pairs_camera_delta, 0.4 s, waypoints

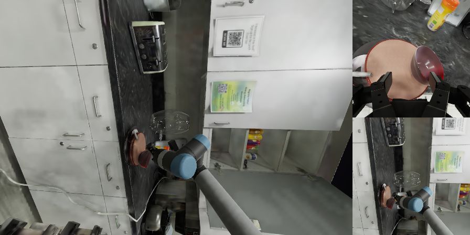R -133 192 592, -57 12 81, 40 90 15, 60. Camera 326, 100 2 -9

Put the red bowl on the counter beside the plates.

position x=+25 y=+4 z=+38 rotation rx=-17.2 ry=-7.1 rz=+19.3 grip=+1
